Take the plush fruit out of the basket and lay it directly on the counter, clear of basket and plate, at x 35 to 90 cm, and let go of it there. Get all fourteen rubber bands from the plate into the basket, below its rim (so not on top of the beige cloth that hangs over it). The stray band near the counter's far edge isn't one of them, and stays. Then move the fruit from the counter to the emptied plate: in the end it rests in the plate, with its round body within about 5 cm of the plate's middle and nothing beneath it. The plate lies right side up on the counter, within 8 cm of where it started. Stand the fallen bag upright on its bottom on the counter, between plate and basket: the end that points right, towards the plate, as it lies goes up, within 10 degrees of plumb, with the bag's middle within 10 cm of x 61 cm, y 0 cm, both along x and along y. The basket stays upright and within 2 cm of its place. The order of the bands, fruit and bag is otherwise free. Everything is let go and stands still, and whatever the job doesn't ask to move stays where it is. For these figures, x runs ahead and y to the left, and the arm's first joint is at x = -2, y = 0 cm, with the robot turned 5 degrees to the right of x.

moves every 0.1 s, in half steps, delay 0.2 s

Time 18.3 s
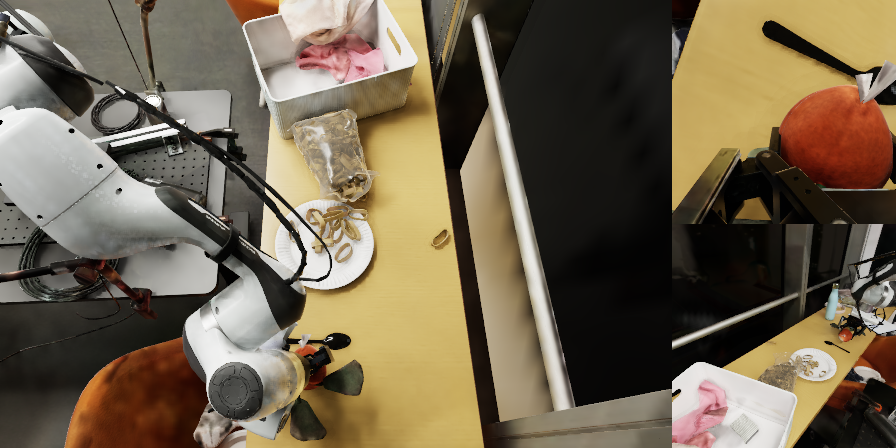C563 R484729289518595524588473539069e397606344

R511516494
R511512494
R512510492
R512510492
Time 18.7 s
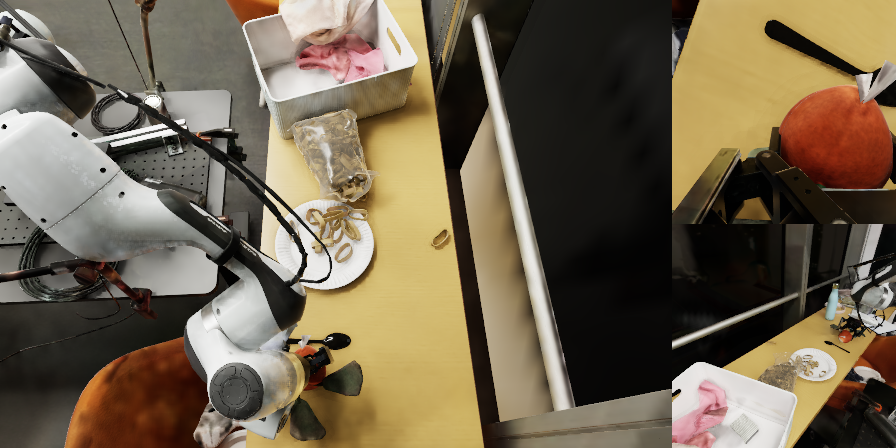C563 R484730289518595524588474539069e397607344

R512510492
R511510494
R510510495
R508508497
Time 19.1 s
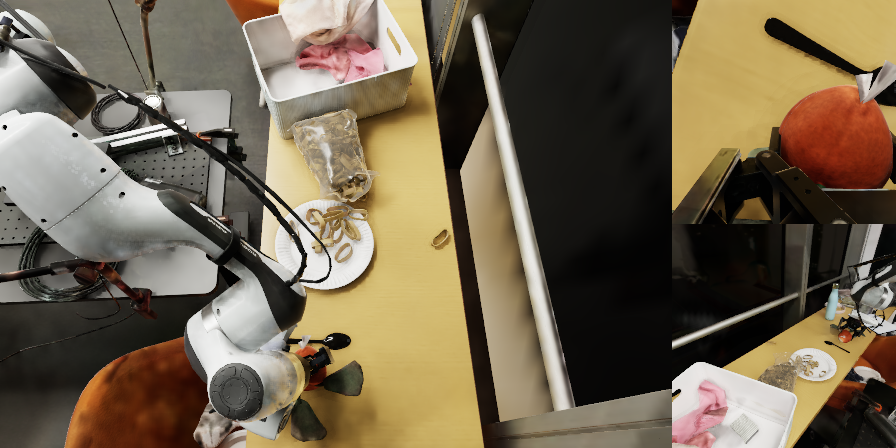C563 R485730289519595524588473540069e397607344

R508508497
R507508498
R507508498
R506508500
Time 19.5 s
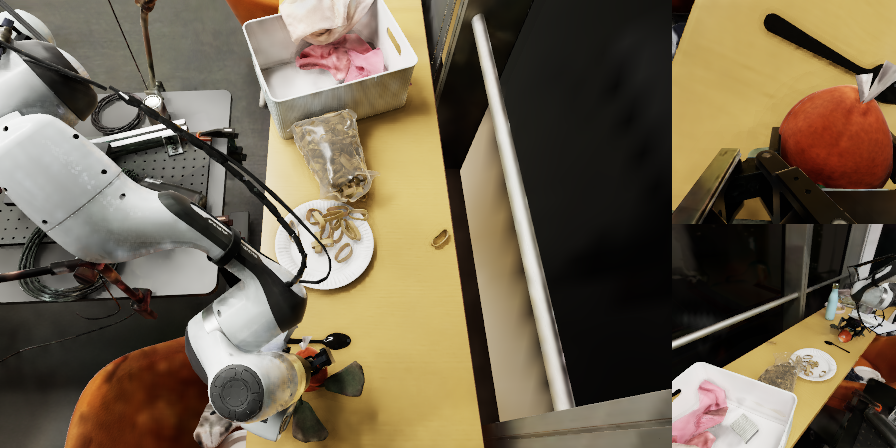C563 R485730288519595524588473540069e397608343

R506508500
R503508500
R503506500
R504506501
R504506501
R504506501
R503506500
R504506501
R504506501
R503506500503500500520
R503504500503500500520
R501504501503500500520
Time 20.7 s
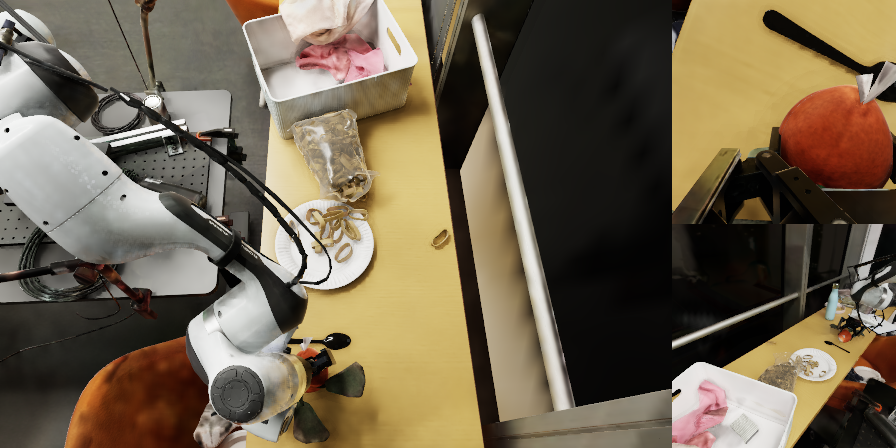C563 R485730288519595524587473540069e397608343

R499500501501500501513
R490450493501500501505
R482400481
R468378503508492491500
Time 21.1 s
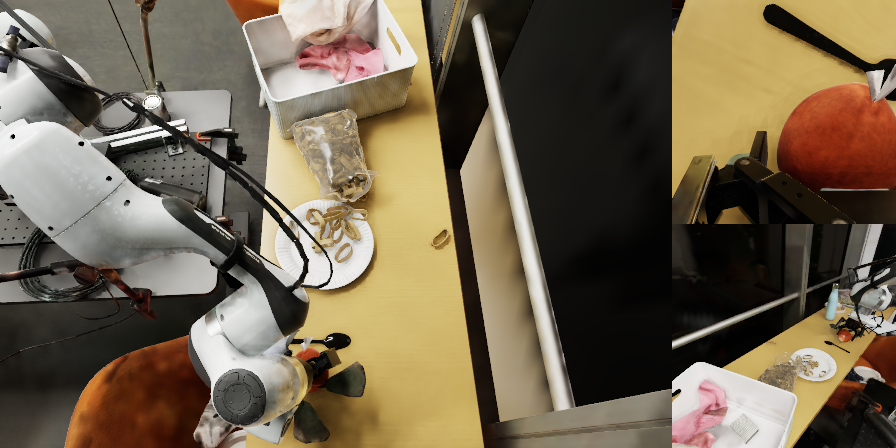C563 R486732287519595524587472540089e397609343

R451374534515486484500
R443408573521480476500
R436446604525476472500
R440474602520478478500
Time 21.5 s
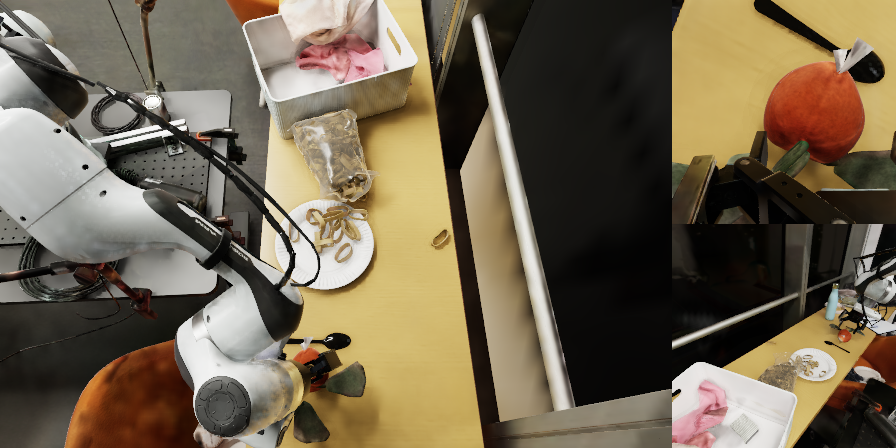C563 R487720285526593526584465542089e394605343

R444488611519478476500
R448490612518478473500
R456488597514482478500
R453486597514482475500
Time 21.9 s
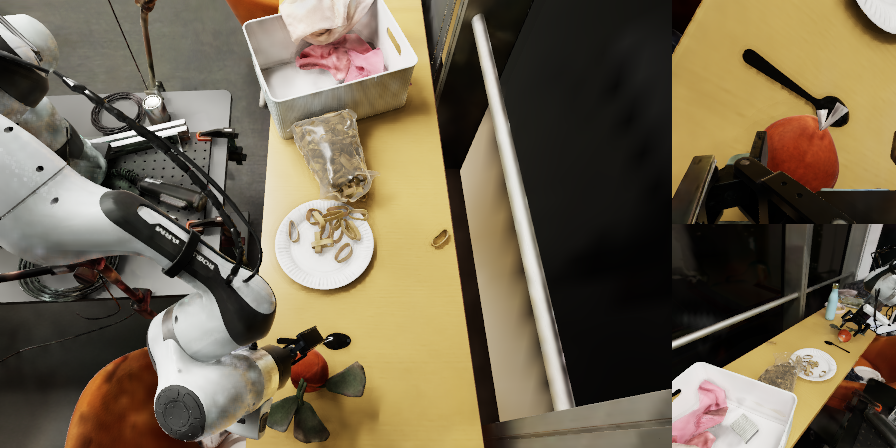C563 R482719299536583541571446546089e386598340

R452486602514480472500
R457484590512482478500
R453488592513482477500
R455488592512482478500
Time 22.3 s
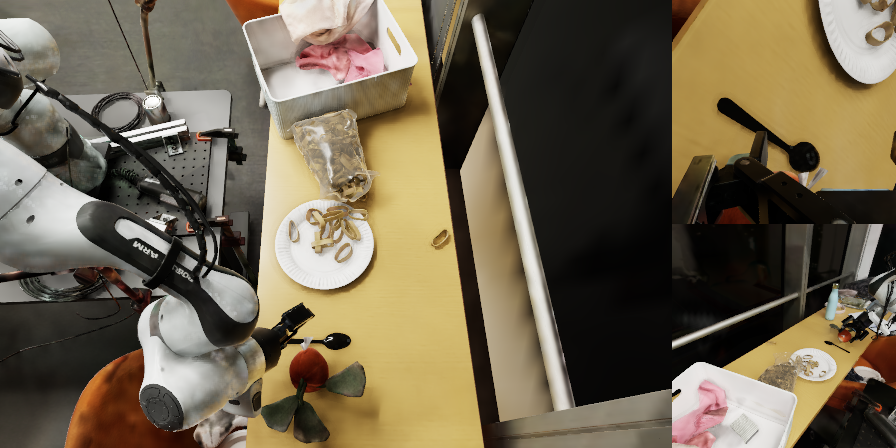C563 R480720309543575551559434547089e381597338

R458488592514482478500
R462488573511486485500
R465488566511486488500
R468486563511486488500
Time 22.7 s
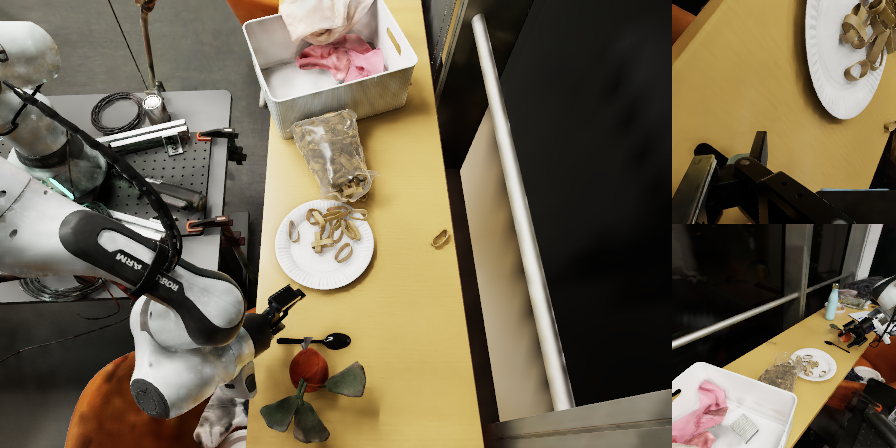C563 R477720319548565558546424547089e376597335

R469486561511486488500
R471486557511488491500
R470486551509490492500
R470486548509490492500
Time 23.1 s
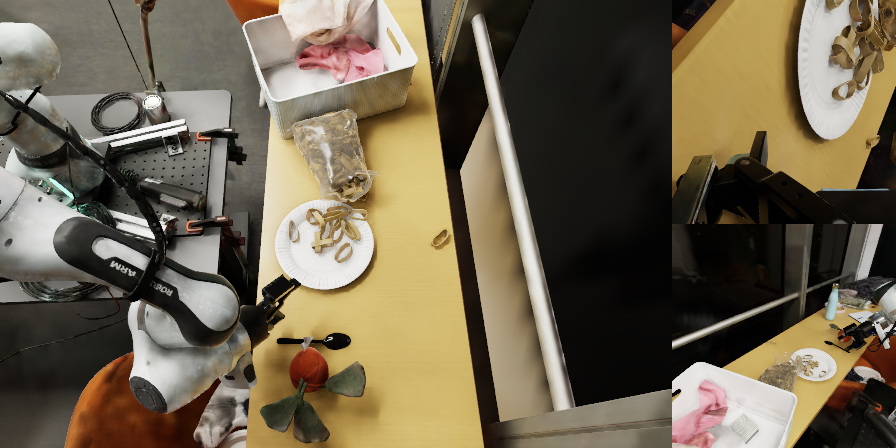C563 R476721324549561563539420547089e374598334

R471486547509490492500
R471486547509492492500
R473484545508492494500
R474484538508494497500
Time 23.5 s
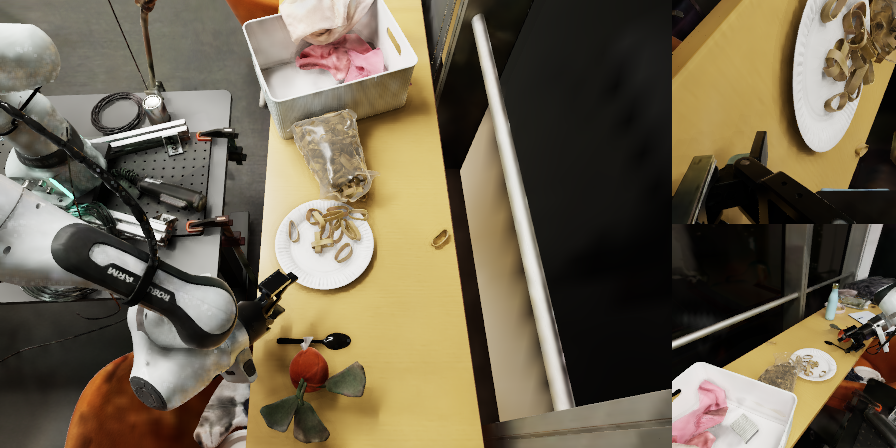C563 R475721328550557565534418546089e373599333

R475482534506494500500
R476482530504494501500
R477480528504494501500
R477482528504494501500
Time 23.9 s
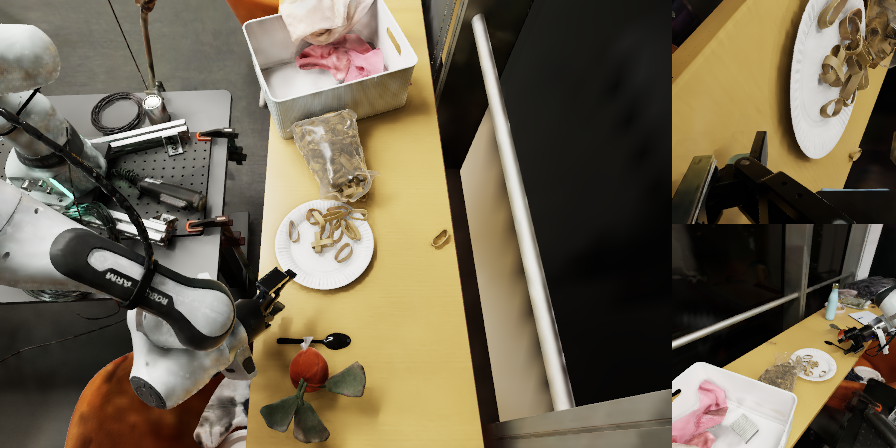C563 R475722329551555566532417545089e372600332

R476482527504496501500
R476484524
R478486515
R484488509
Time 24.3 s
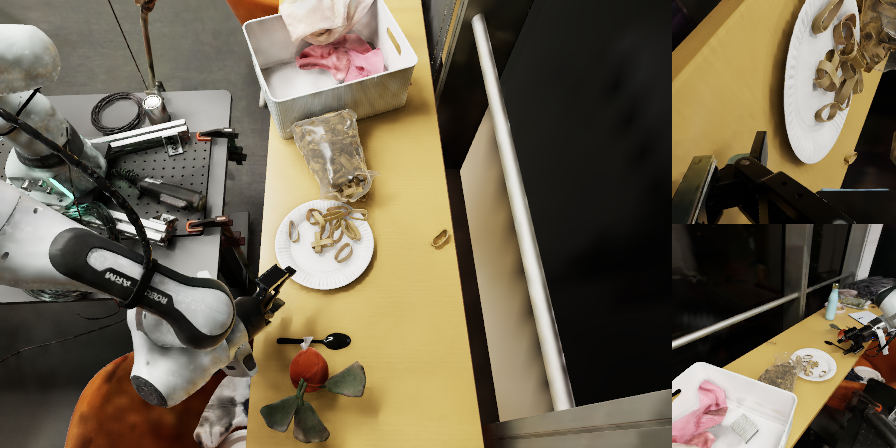C563 R474721331550554568531416544089e372599332

R492490503
R496496502
hold
R501504499
